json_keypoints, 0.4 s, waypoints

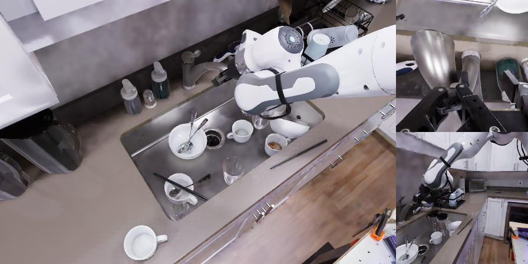R 774 22 174, 58 8 -81, -14 99 0, 46. Camera 288 442 841, 44 -30 -85, -56 -83 0
{"arm": {"points": [704.9, 12.3, 271.6, 778.8, -10.6, 174.1, 769.6, 54.9, 174.2]}}

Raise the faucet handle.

{"arm": {"points": [686.2, 55.8, 301.6, 769.9, 21.9, 216.0, 769.9, 88.0, 215.3]}}
